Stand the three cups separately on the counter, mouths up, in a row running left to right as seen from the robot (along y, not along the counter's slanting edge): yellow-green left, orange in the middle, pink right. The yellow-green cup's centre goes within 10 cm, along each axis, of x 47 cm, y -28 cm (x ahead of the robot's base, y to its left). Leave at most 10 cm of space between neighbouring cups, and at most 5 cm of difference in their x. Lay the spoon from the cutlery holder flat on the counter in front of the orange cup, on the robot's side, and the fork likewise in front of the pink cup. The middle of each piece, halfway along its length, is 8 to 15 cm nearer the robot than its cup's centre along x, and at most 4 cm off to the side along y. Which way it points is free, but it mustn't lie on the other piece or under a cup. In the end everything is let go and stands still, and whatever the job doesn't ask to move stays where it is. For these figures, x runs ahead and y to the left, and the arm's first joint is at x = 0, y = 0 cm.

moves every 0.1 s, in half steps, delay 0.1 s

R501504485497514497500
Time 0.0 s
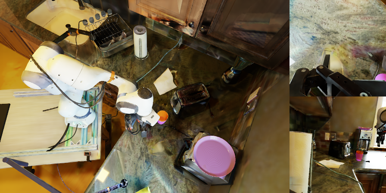C563 R498778331497598479487520597088e392668370

R503508469493530492500
R506512447489548487500
R507516427486560484500
R508520418482568481500
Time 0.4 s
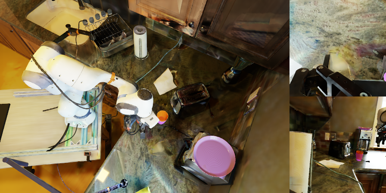C563 R498779327498597477507523597088e393668370

R510520417480570482500
R513520419480572482500
R515518420480572482500
R518514417480572480500
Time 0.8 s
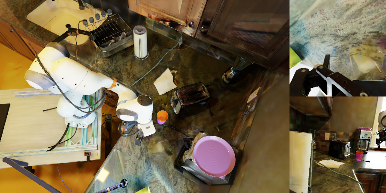C563 R498783316497596471543528586088e398668369

R520514416480572480500
R519514414480572482500
R520516416480572482500
R522516415480572482500
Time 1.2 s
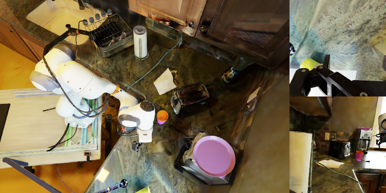C563 R499785305494593464574528561088e405669367

R521518413480572482500
R519518414480572482500
R519518412480572482500
R516516411480574482500
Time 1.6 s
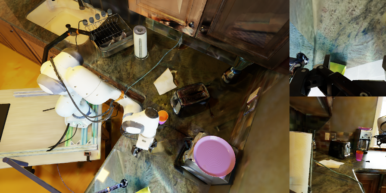C563 R501788294489591460593523528088e413671363

R514514410481574484500
R511514409480574486500
R509514409480574486500
R510514411480574486500
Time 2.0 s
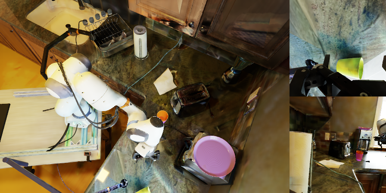C563 R502791283483590459599514490088e421674359

R510514411480574486500
R511516413482574485500
R511516415484574485500
R513518419486576484500
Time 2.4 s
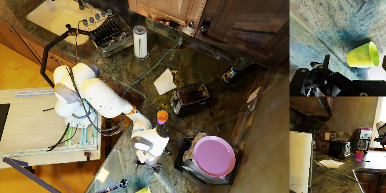C563 R503793271476587458589502455088e430679355

R513518420486576484500
R513520420486576484500
R514520422486576484500
R514520422487576481500
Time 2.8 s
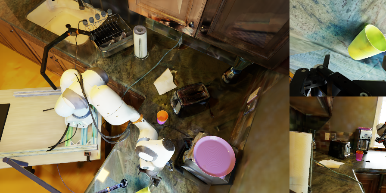C563 R503796260469587461566490426088e438685350

R517520424487576481500
R515518431488568485500
R515516437489560487500
R515512458493540492500
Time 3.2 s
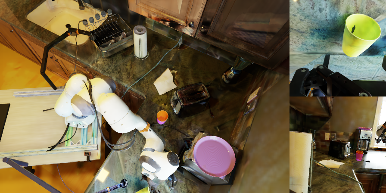C563 R504799249465587466536479409088e444692346

R513506476497524497500
R508502493501514497500
R506498500502510499500
R503494501502508499500
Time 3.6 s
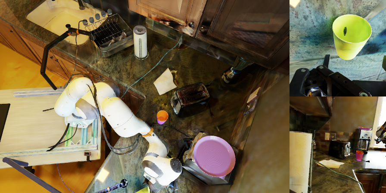C563 R505800246464587467529476407088e448696343

R501494502504508499500
R503496501502506499500
R500500500
hold
